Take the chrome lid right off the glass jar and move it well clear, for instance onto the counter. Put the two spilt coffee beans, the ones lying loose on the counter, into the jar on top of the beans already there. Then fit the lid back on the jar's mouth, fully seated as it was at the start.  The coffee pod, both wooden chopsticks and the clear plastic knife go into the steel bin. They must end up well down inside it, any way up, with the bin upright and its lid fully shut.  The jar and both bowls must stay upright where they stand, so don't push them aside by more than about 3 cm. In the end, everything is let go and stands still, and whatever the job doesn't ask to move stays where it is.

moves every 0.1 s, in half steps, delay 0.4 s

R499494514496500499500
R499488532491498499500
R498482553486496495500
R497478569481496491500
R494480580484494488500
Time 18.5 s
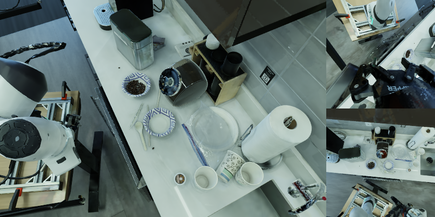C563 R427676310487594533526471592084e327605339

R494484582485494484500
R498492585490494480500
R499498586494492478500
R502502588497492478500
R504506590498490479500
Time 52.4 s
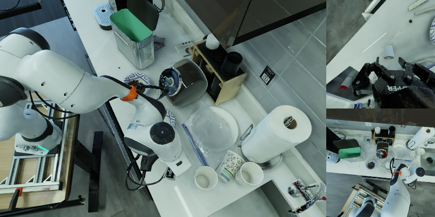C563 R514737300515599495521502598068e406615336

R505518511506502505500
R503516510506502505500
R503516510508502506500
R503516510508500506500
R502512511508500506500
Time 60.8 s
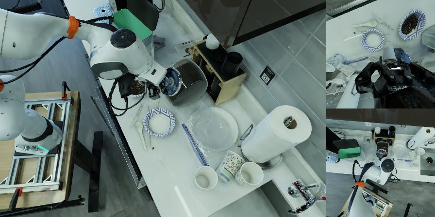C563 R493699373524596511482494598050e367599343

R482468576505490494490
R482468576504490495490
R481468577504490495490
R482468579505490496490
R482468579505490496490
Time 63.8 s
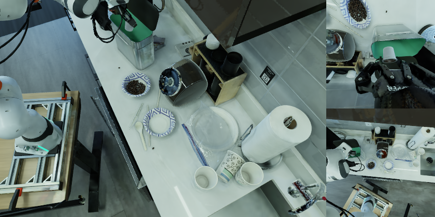C563 R464683455532590529441495580050e363599352

R508574543493498517490
R514576535489500522490
R519580529486504529490
R522580524482506534490
R523578522484508533490
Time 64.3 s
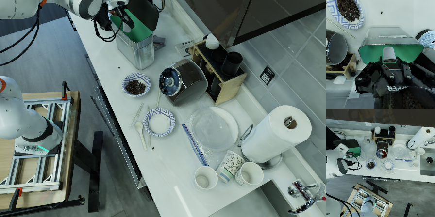C563 R460695462527593526437496578050e372601357

R523578519485510531490
R523578516488514526490
R519578514493516522490
R518576513496518519490
R515568511498516516490
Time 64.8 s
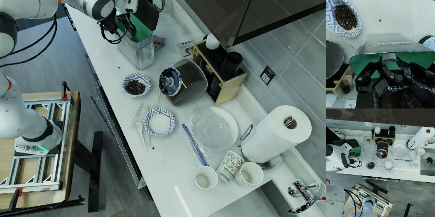C563 R460709463512598516441494580050e382605363

R513550512501514513490
R513540512502514511490
R515532513503514512490
R512530514505512511490
R512528514505512511490e521518518
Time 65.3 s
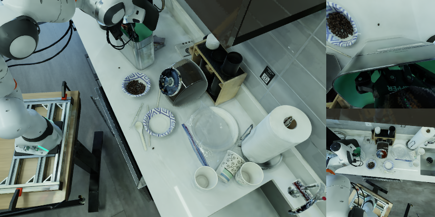C563 R461722462503599512449492585050e391610367

R509526514506512512490
R507524515506512512490
R504524518506510512490
R503524517506510509490
R503522517506508509490
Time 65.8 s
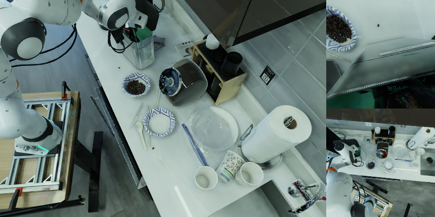C563 R462726460501599511454491588050e393611368

R503520517506508509490
R501516518506508509490
R501514518506506509490
R501512518505504506490
R501510518505504506490
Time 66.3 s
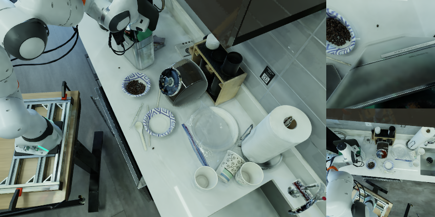C563 R462729460499599511458489590050e395612369

R501510518505504506514
R503510517505504506510
R504508515504502505510
R506504512
R507500510
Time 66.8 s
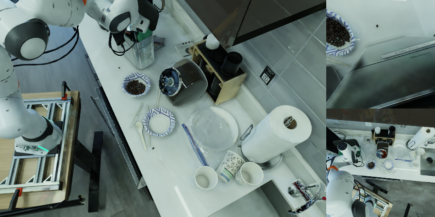C563 R462729460498599512459488590050e395613370

R505498506
R503496502
hold
R500498497
R498500496
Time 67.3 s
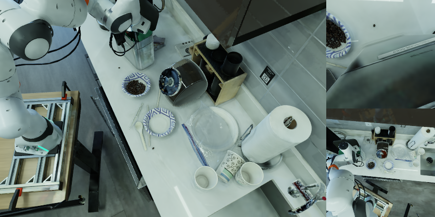C563 R462731463495599514461486591060e397614370

R498500496
R498500496
R496500495
R496500495
R496500495
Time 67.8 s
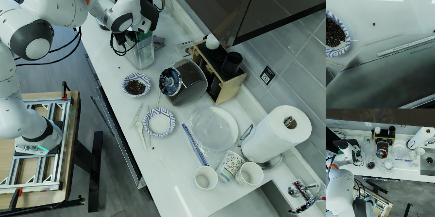C563 R462731463496599514460485591060e397614371

R496500495
R496500495
R496500495
R498500496
R497498498
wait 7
R498490499500498497500
R497480500498494496500
R498472503498490493500
R498466503496486492500
R498458503496484492500
R499452502494482491500
R502442501491480491500
R503434502491480491500
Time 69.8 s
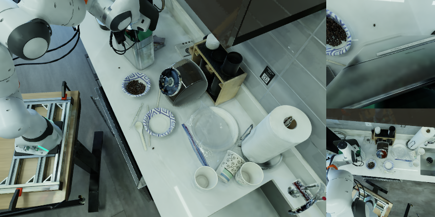C563 R461728463496599513457486589060e395613370

R506426502492480494500
R509424501492482494500
R514414498494486491500
R518404496498490489500
R524388478503504485500
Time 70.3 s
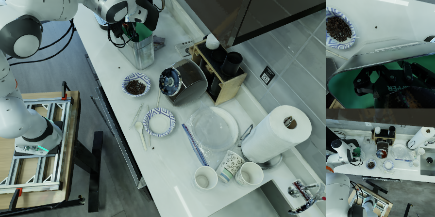C563 R459715463497599510447490584060e390609368

R528374458509518484500
R526388440511530491500
R517410426511540498500
R508444417512548507500
R503468418513550509500
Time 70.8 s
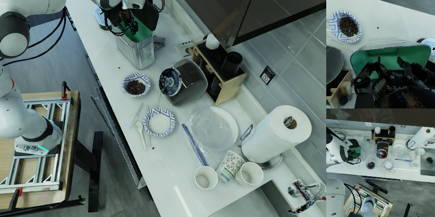C563 R460698462502599512444492582060e384606364

R500488416513552512500
R498500414514554515500
R497508416514554515500
R497514416514554515500
R498520417515556513500
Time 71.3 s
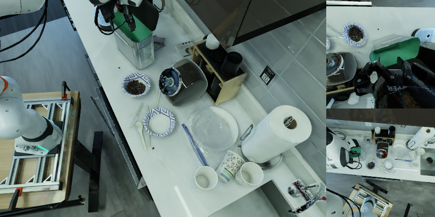C563 R462685447502598520470481593060e372601355

R501524421515556513500
R502530422515556513500
R504534424515556513500
R505538425515554513500
R507540426515554513500
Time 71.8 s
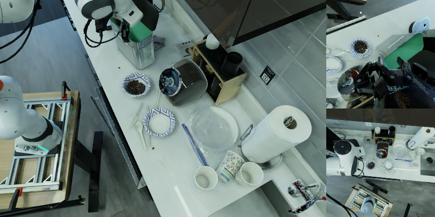C563 R460686434497596528499472596060e364599349

R509542427512554514467
R507542429512556514467
R507544429511556515471
R507546429511556515480
R509546427511554515490
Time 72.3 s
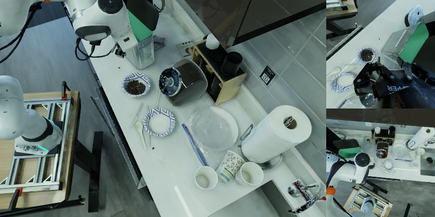C563 R458692420495592539531464588056e357599344

R510548428510554517500
R510548428510554517500
R510548428508554516500
R510548428508554516500
R511548427507554518500
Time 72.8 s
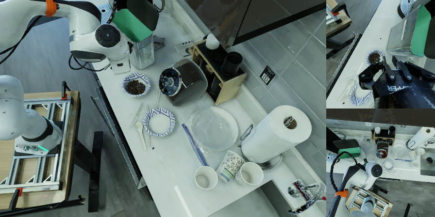C563 R457700408497587548560463571026e354599342

R511548427509554519500
R513548425509554519500
R511548424509554519500
R511550424507554518500
R511550424506554519500
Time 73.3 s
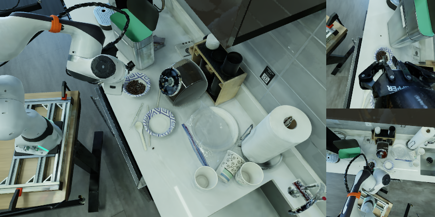C563 R457709397501583556582468547026e352599340

R514552423507552520500
R515552422507552520500
R518556421507552520500
R519560420507550520500
R521564421509550521500
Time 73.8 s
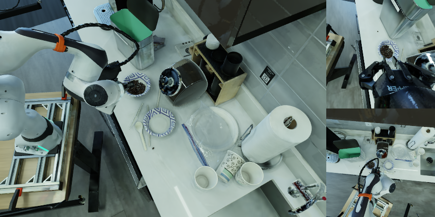C563 R456717384509577563596477515026e353599339

R523566420509548521500
R527568423509544521500
R524556436504532515500
R526554444503524512500
R528548451503520510500
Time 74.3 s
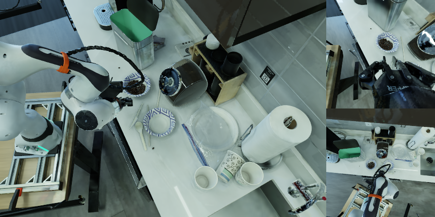C563 R457724374518572567598487487026e356599338

R530544455504516508500
R531540458505514506500
R528534466504510505500
R527530470502508504500
R526528472502506504500
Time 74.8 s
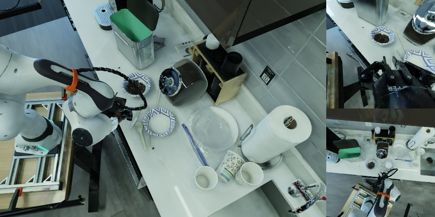C563 R458731366525570567595495470026e363599337

R524528473504506505500
R526528472504506505500
R524530470504506505500
R523528472502506504500
R519524477
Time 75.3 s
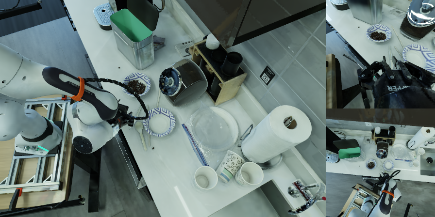C563 R460734363527567569594498465026e370600337

R517522480
R515518483
R515516483
R513516482
R511514485
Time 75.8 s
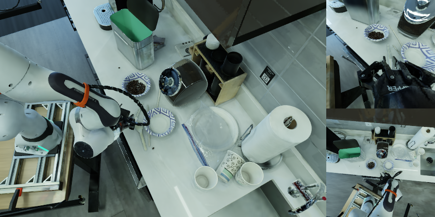C563 R462736362529566570593500462026e373600337

R507512490
R504508495
hold
hold
R498496503
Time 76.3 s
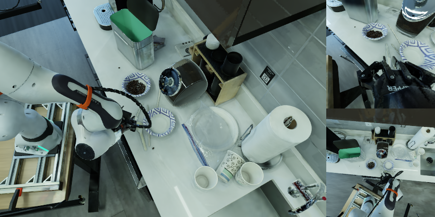C563 R463738360529566569592500461026e375601338

R495496504
R496496502
R496496502
R496496499
R496496499
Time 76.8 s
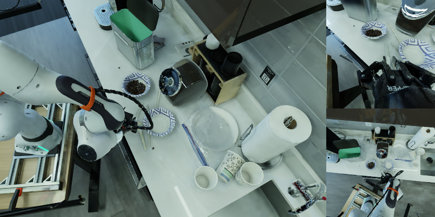C563 R464739360528567569592501462026e377601338

R496496499
R496496499
R496496499
R494498501
R494498501
R496500502
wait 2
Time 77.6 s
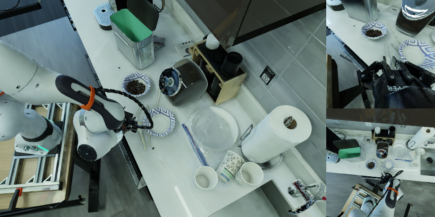C563 R464738360528567569593500462026e377601338

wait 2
R509512511499498502500
R515524523
R521536533499496502500
R527542534
R532546531
R533546526498498499500
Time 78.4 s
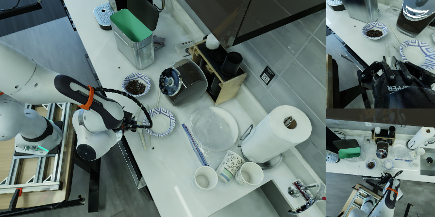C563 R463738361527566570593500463026e377601338

R533542519
R531538515
R527532510
R526532509
R524532508
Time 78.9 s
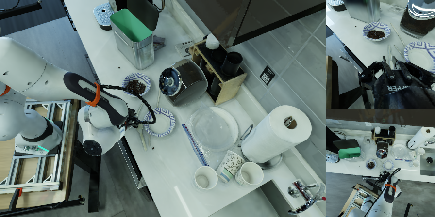C563 R464742367525566571594502465026e382602340

R522530507
R521530505
R521530505
R519528504
R519524504
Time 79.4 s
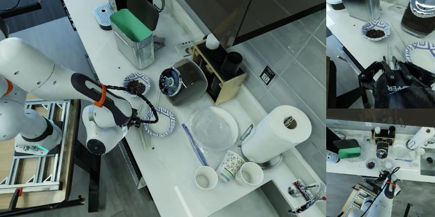C563 R465745368524566571594502466026e386603341

R520522503
R520520503
R519518501
R518518503
R514518501
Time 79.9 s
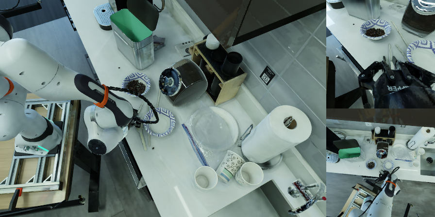C563 R465746368524566571594503466026e388604341

R510516500
R502516497
R498516493
R495516494
R493516492
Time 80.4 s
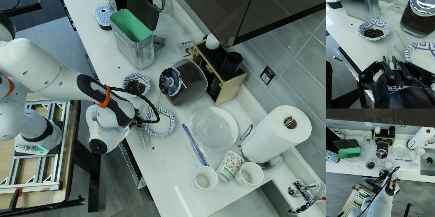C563 R468747369526566571594500465026e389605341

R493516492
R493516492
R493514492
R493514492
R493514492
R493510492
R493504492
R493504492
R493504492
R493504492
R493504492
R493504492496500502474
R493504492496500502474
R490504493498498503477
R485504497499498504487
R485506497
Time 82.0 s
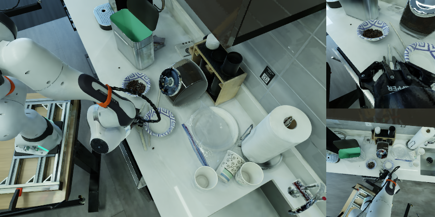C563 R469747369527566571594500465023e390605342

R485504497
R485504497
R485504497
R485504497
R485504497
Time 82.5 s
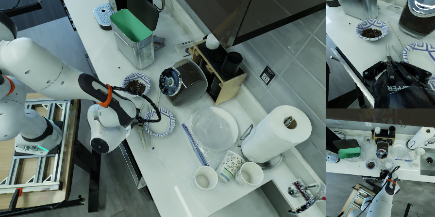C563 R470747369527566570594499465000e389605342

R485504497
R485504497
R485490497
R485474497
R485454497
R487434498
R490422500
R494412505
R494424505
R492438507
R491452506
R491462506
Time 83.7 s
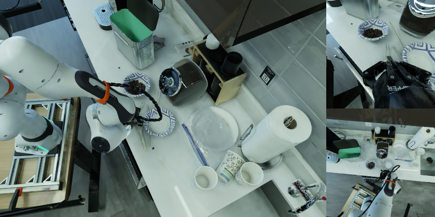C563 R469743368524568569594501466000e386604341

R492464504
R494466505
R496466505
R498470503
R498480503
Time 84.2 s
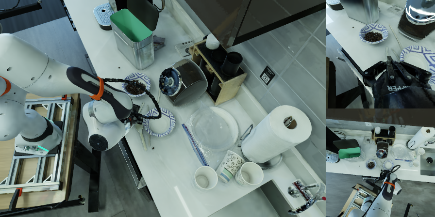C563 R468739368524568569594501466000e381602340

R499490502
hold
R500504500
R502506501
R502504501
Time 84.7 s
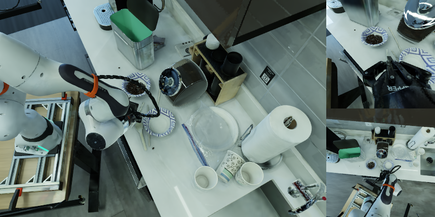C563 R468735368526567570594500465000e377601340

R502504501
R503504500
R503504500
R504506498
R504504498
R506502499
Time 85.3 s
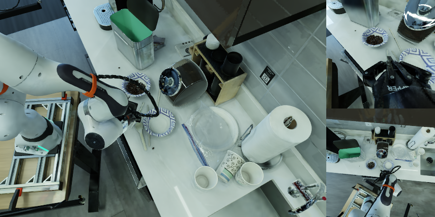C563 R467734369525567570594500466000e376601340

R506500499
R506500499
R504500498
hold
hold
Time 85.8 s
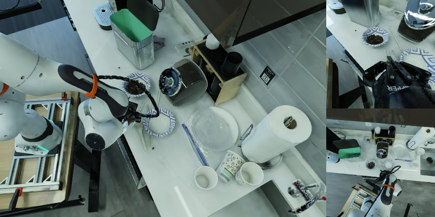C563 R467735369525567570594501466000e377601340

hold
hold
R500514500498500499527
R502528501498500499527
R504542501498500499524
R509548501501500498515
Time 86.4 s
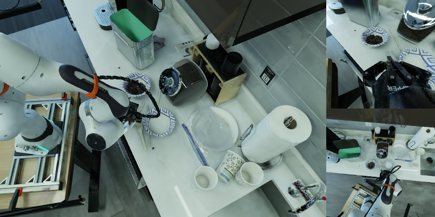C563 R468735368525567570594501466000e378601340

R510540503501502498506
R512536504
R512530504
R512524504
R511516505
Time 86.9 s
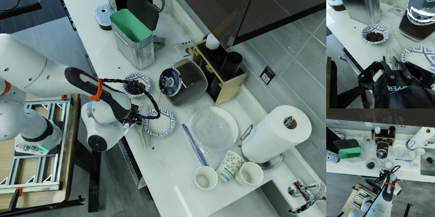C563 R467741368523567570595501467028e382602340

R509516504
R509516504
R508514506
R508514506
R508512506
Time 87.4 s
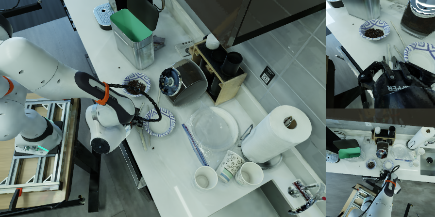C563 R468745368523568570595502467028e388604341

R508508506
R506508505
R506506505
R506504505
R505504504
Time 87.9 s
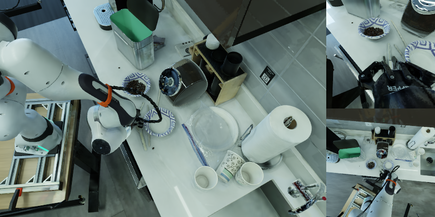C563 R468747368523567570595502467028e390605342

R505504504
R504504505
R502504504
R500504503
hold
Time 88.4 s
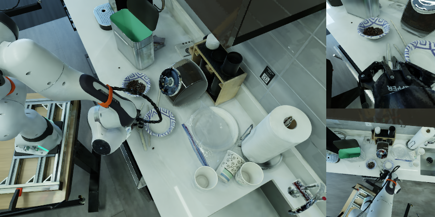C563 R469748368524567570594501467028e390605342

R498504499
R497504498
R497504498
R497504498
R497504498
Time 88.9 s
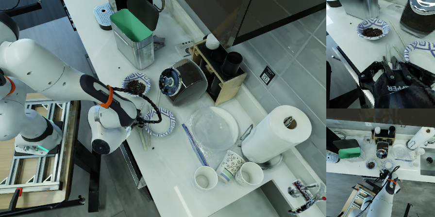C563 R469748369525566571594501466028e391605342

R497504498
R497504498
R497506498
R497506498497500500472
R497506498497500500472
R496506499499500502476
R493508500499498502486
R493508500499498502489
R493508500499498502489
R493508500499498502489
R493508500
